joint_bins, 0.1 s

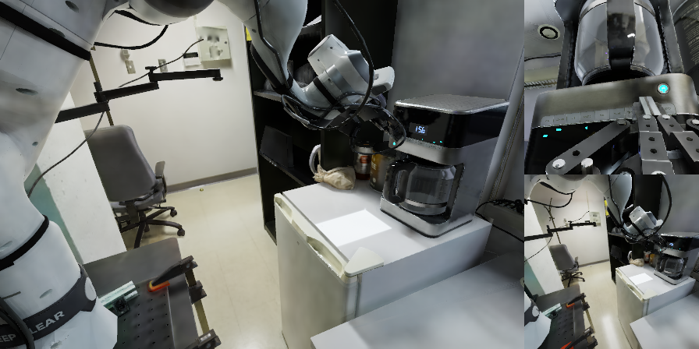R joints 6 40 4 -88 -58 161 71, 830 130 274, 67 -14 -73, 23 97 2, 0. Camera 216 -391 510, 32 85 -41, 92 -39 -8

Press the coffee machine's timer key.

128 128 128 128 128 128 128 0
